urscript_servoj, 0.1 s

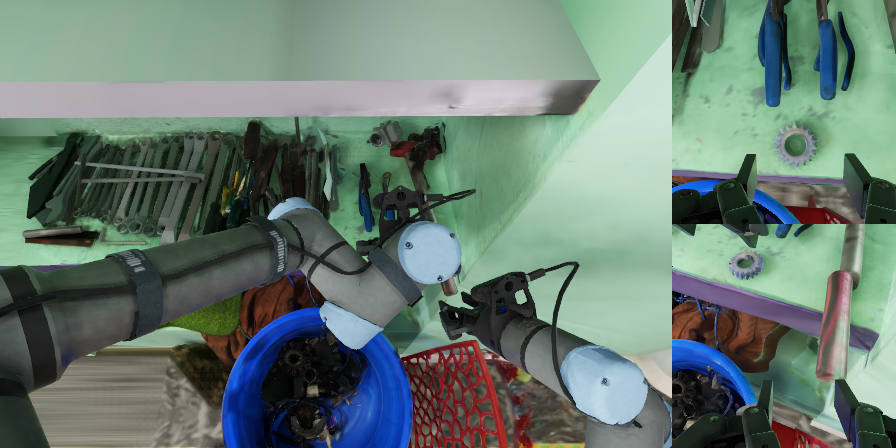R joints -22 -92 -155 8 66 37, 363 -221 71, 55 27 -79, 40 -92 -4, 44. L joints -137 -126 -89 -38 113 -51, 478 -91 80, 46 6 -88, 11 -99 0, 60. Camera 148 2 756, 48 1 -87, 4 -100 0
servoj([-0.3912, -1.6068, -2.7139, 0.1406, 1.1510, 0.6525]) # right
rq_move(126) # right
servoj([-2.3972, -2.2039, -1.5494, -0.6591, 1.9646, -0.8918]) # left
rq_move(80) # left

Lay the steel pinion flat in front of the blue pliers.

servoj([-2.4005, -2.1878, -1.5524, -0.6709, 1.9656, -0.8954]) # left
rq_move(81) # left
